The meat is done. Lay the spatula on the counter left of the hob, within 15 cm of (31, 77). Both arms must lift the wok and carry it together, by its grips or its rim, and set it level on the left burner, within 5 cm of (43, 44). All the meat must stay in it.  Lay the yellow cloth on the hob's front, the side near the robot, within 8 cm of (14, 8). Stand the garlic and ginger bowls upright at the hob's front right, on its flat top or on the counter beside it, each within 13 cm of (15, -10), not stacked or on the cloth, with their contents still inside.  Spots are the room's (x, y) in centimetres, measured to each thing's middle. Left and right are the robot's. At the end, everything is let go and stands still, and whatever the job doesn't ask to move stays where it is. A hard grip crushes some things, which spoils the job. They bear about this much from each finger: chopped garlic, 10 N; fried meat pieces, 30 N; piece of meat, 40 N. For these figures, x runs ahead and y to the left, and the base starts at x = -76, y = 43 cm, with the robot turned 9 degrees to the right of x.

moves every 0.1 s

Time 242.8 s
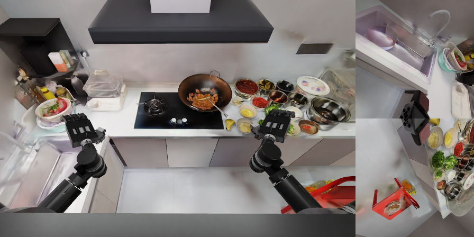C552 R627695377488563577599503512117e622651259 L379699374517565574598496481122e381652258 E500552

B505498502
B510497501
B514495500
B518494498
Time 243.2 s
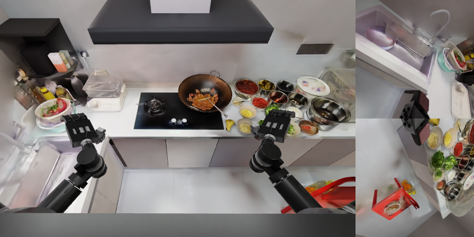C552 R627695377488563577599503512117e623651259 L379699374517565574598496481122e381652258 E500552

B520493498
B521492498
B521492498
B521492498
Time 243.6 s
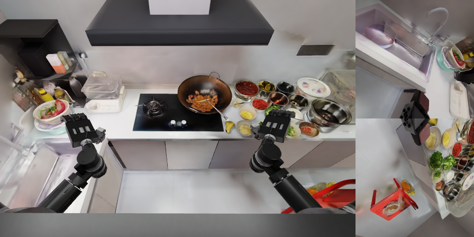C552 R623697378488563577599503513117e619654259 L374702373516565574598496482122e378655257 E500552

B521492497
B521492497
B521492497
B521491497
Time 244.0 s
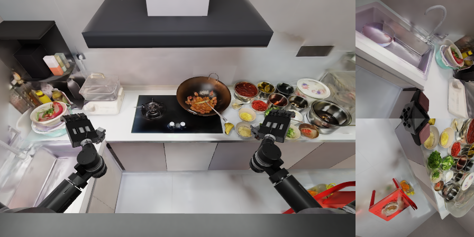C552 R625692381488563577599503513117e622648263 L377696376516565574598496482122e381649260 E500552

B520491497
B520491497
B520492497
B521492497
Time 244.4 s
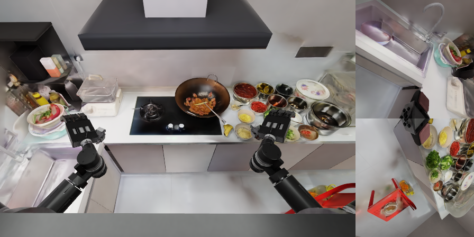C551 R624695376488563577599503513117e620651258 L376700372516565574598496482122e379652256 E500552

B521492497
B521492497
B521492497
B521492497
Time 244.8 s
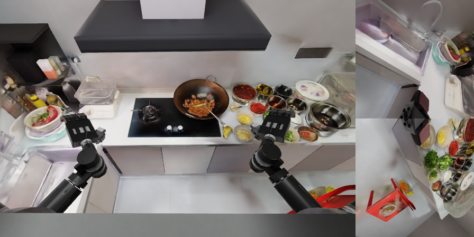C552 R620696379487563577599503513117e617653260 L372701373516565574598496483122e376653257 E500552

B521492497
B521491497
B521491497
B521491497
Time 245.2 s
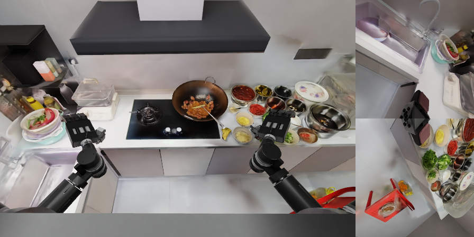C552 R626697379488563577599503513117e622653261 L377701374516565574598496482122e381654258 E500552

B521492497
B521492497
B520492497
B520492497
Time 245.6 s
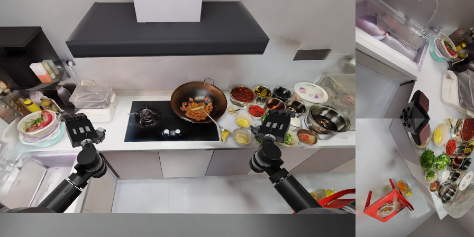C552 R626699382488563577599503512117e622655264 L378703379517565574598496481122e380656263 E500552

B520492497
B521492497
B521492497
B521491497
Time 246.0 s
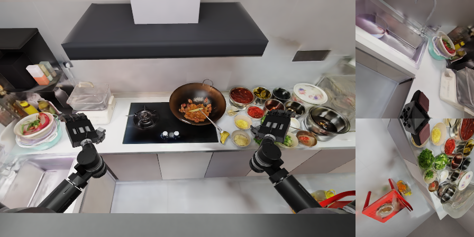C551 R625695378488563577599503513117e621651260 L376699373516565574598496482122e380652257 E500552

B521491497
B521491497
B521492497
B521492497
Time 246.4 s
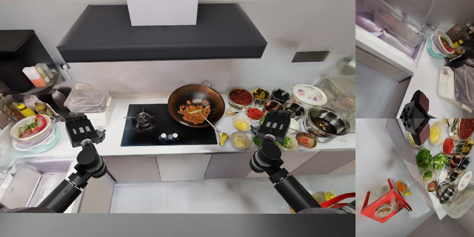C552 R624693381488563577599503513117e620649263 L376697376516565574598496482122e379650260 E500552

B521492497
B521492497
B521492497
B521492497
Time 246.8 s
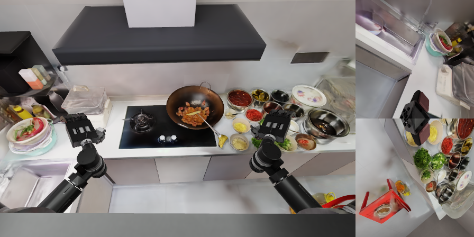C552 R627697377488563577599503513117e623653259 L378701373516565574598496482122e381654257 E500552

B521492497
B521492497
B521491497
B521491497
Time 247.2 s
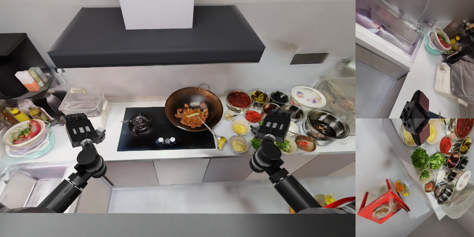C552 R626696377489563577599503512117e621652259 L378700375517565574598496481122e380653259 E500552

B521491497
B521492497
B520492497
B520492497
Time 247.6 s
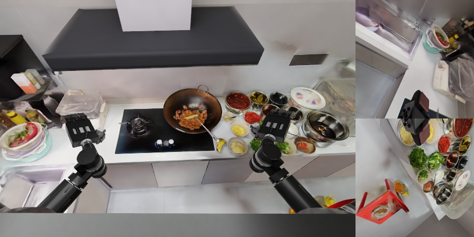C552 R627695375488563577599503513117e623651256 L378699370516565574598496482122e382652254 E500552

B520492497
B521492497
B521492497
B521492497
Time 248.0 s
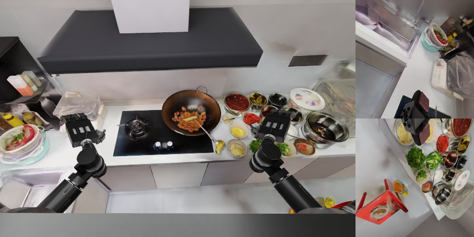C551 R623696380488563577599503513117e619652262 L375700376516565574598496482122e378653260 E500552

B521492497
B521492497
B521491497
B521491497
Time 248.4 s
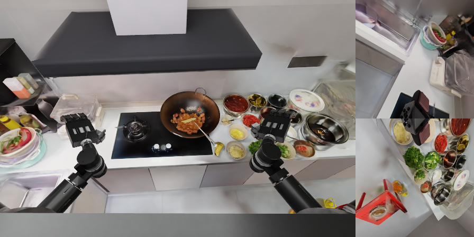C552 R625695378488563577599503512117e620651260 L376699374516565574598496482122e379652258 E500552

B521491497
B521492497
B521492497
B521492497
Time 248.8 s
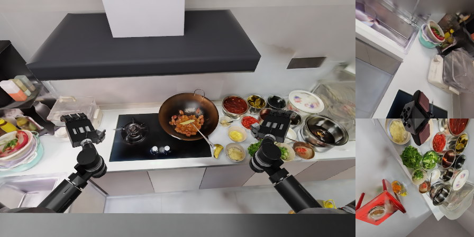C553 R626697376488563577599503513117e622653258 L378701371516565574598496482122e381654255 E500552

B521492497
B521492497
B521492497
B521492497
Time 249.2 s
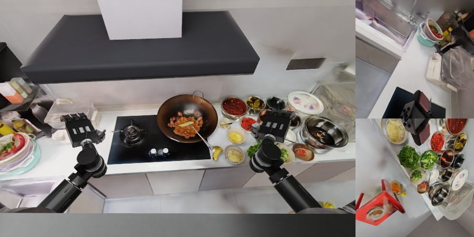C552 R627695378488563577599503513117e622651260 L378699374516565574598496482122e381652258 E500552

B521492497
B521492497
B521492497
B521491497
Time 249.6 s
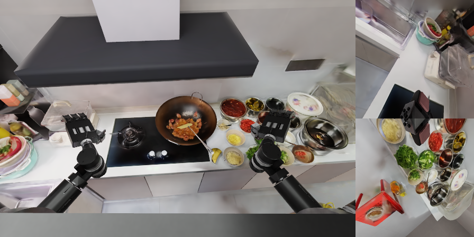C551 R626695380489563577599503511117e621651261 L378699378517565574598496481122e380652262 E500552

B520491497
B520491496
B520492497
B521492497
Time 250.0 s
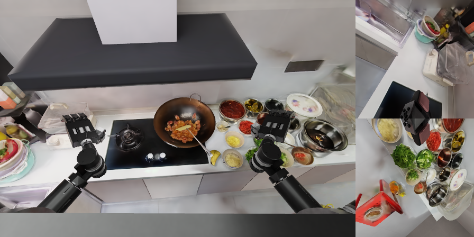C551 R625696381487563577599503513117e622652263 L376700375516565574598496483122e380653259 E500552

B521492497
B521492497
B521492497
B521492497
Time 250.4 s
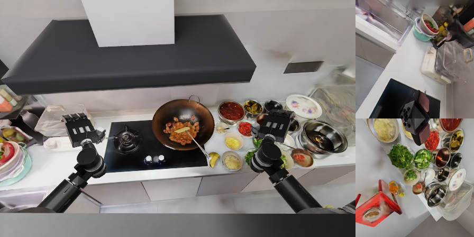C552 R630695379488563577599503513117e626651261 L382699374516565574598496482122e385652258 E500552

B521492497
B521492497
B521492497
B521492497
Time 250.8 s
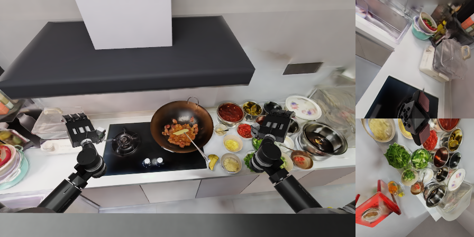C551 R622696379488563577599503512117e618652261 L373700375516565574598496482122e376653259 E500552

B521492497
B521491497
B521491497
B521491497
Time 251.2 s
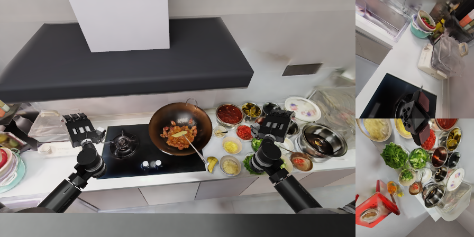C552 R628694377487563577599503514117e625650259 L379698371516565574598496483122e384651255 E500552

B521492497
B521492497
B521492497
B521492497
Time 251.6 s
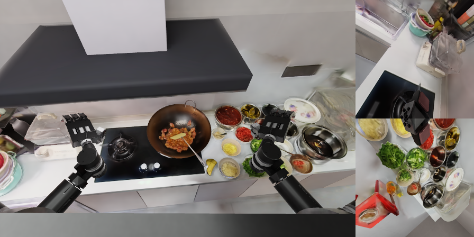C552 R625700381488563577599503512117e620656262 L376704378517565574598496481122e379657261 E500552

B521492497
B521492497
B521492497
B521492497
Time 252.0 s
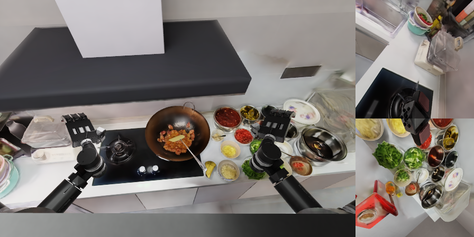C552 R627696380487563577599503513117e623652261 L378700373516565574598496483122e382653257 E500552

B521492497
B521492497
B521492497
B521492497
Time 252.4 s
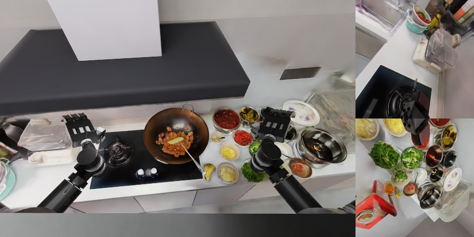C552 R626700382487563577599503514117e624656263 L377704373515565574599496484122e383657257 E500552

B521492497
B521492496
B521491497
B521491497
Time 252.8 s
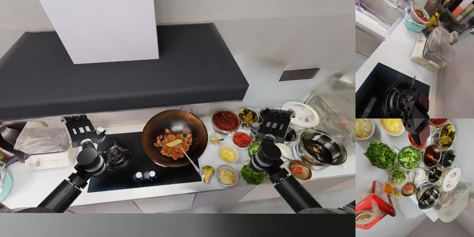C552 R620695382488563577599503513117e616651263 L371699376516565574598496483122e375652260 E500552

B521491497
B521492497
B521492497
B521492497
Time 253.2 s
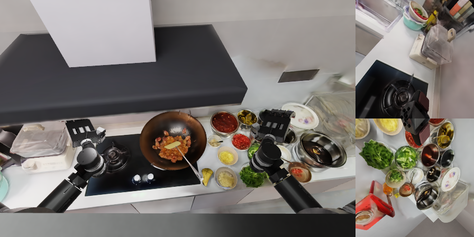C551 R623695379487563577599503514117e620651260 L375699372515565574598496483122e379652256 E500552

B516494497
B511495498
B507496498
B504497499
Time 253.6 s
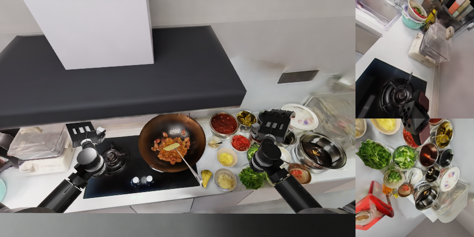C551 R631694382488563577599503513117e627650264 L383698378516565574598496482122e386651262 E500552

hold
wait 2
L502500502e500500500
L511500508501504499500e502499503
L523500517502508498500e503499505
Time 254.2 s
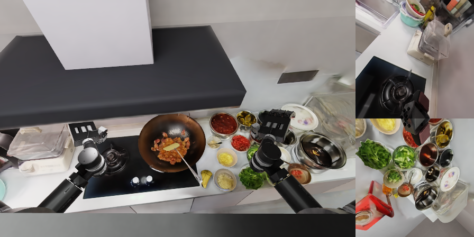C551 R631694382488563577599503513117e627650264 L387698380521564574597495477122e387651263 E500552

L533500524502511497500e506498509
L544500529502514496500e508497511
L554500531502517495500e510496514
L563499532502520494500e511495516
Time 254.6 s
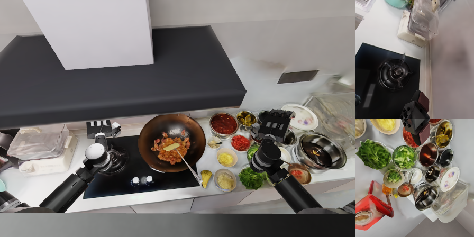C551 R631694382488563577599503513117e627650264 L409699394543559568588489454122e391649268 E500552

L571500529501521493500e513494518
L578500524500523493500e514493519
L583500519499524492500e515492520
L585500511497525492500e515491521
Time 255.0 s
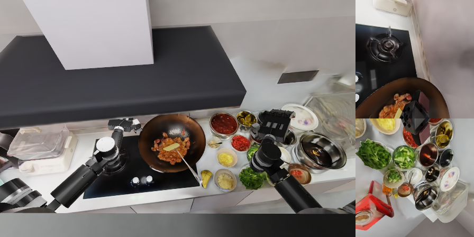C552 R622696373488563577599503512117e618652255 L436702395572553545563478425122e387648269 E500552

L585500502496526493500e515490521
L582501493495526493500e516489520
L577502484493525494500e516488520
L570503477492524495500e515488519
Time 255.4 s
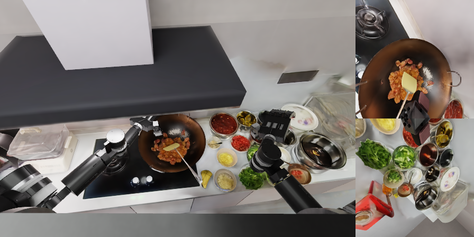C552 R622696373488563577599503512117e618652255 L473703389588546507525465410122e394644277 E500552

L562502471490524495500e515487518
L552502467490522496500e514487517
L543502465489520498500e513487516
L534502464489519499500e513487514
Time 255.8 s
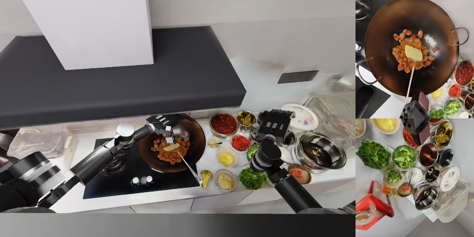C552 R622696373488563577599503512117e618652255 L495704373587539469492448415122e400638284 E500552

L525501466490517500500e511489512
L518500469491514500500e510490510
L513500473492511501500e508492508
L509500478493509501500e506493507
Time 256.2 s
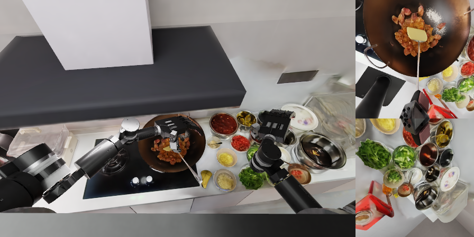C552 R622696373488563577599503512117e618652255 L503705359578533446476437426122e404634288 E500552

L505500485496507501500e505494505
L502499492497503500500e502497502
L500499498e500499500
hold
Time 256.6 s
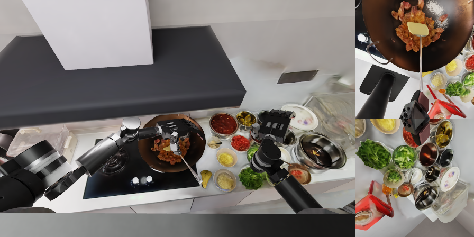C552 R622696373488563577599503512117e618652255 L503705356575531442473434430122e406632290 E500552

hold
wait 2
L500506500500500500491
L501512500500500500491
L501508500
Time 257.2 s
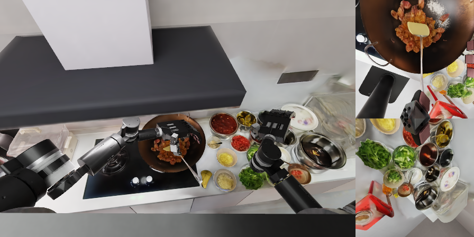C552 R622696373488563577599503512117e618652255 L503708356575532442473434430113e409631290 E500552

L501508500
L501512500
L502507500
L501507500500500500493
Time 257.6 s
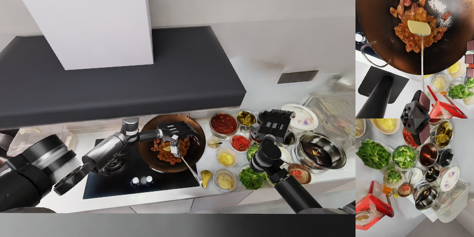C552 R622696373488563577599503512117e618653255 L503712356575532442473434430110e415627292 E500552

L500512500500500501493
L501508501
R500502500 L501510501
L501512500
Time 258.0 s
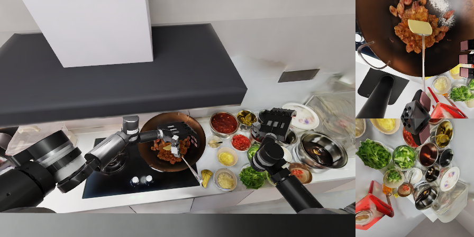C552 R628698377488563577599503513117e624658258 L509718359575532442474434430106e424630296 E500552

L500511500
R500498500 L500511500500500500493
R500495500 L500513500500500500493
R500497500 L500511500
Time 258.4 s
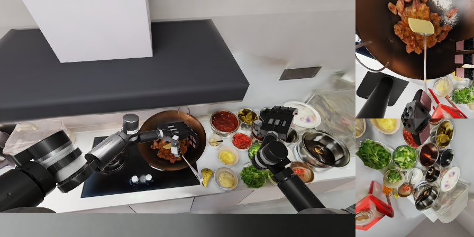C552 R627693376489563577599503512117e623655257 L508716360574532441473434430099e423627297 E500552

R500496500 L500511500
R500495500 L500513500
R500497500 L500511501
R500496500 L501510501500500500493
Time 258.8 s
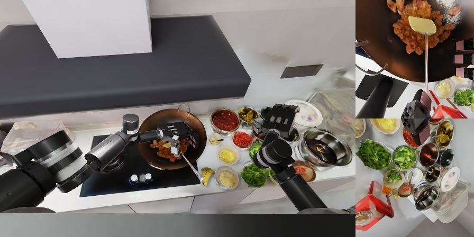C552 R622684377488562577599503512117e619651259 L504712360575532442474434430099e419623297 E500552

R500495500 L501513500500501500493
R500495500 L500511500
R500496500 L500511500
R500494500 L500513500
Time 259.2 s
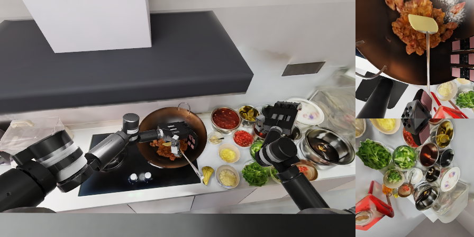C552 R628676377488563577599503513117e626648258 L510708360575532442474434430091e425620296 E500552

R500495500 L500511500
R500495500 L500510500500500500492
R500494500 L500513500500500500492
R500496500 L500511500
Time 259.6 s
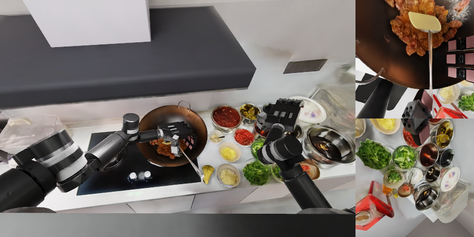C553 R624680374489563577599503512117e621656256 L506716358574532441473434430083e420628294 E500552

R500496500 L500510500
R500494499 L501513500
R500496500 L500511500
R500497500 L500511500500500500492
